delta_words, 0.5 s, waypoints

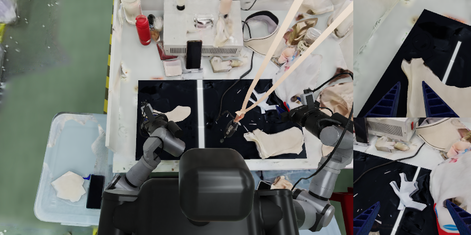R 474 1055 390, -30 60 74, 93 2 36, 103. L -127 1160 358, -34 72 61, 87 0 49, 36. Camera 1224, 0 96 29, 100 0 0

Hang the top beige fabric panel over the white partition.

L right 1 down 7 near 2 tipaway 0 close 1
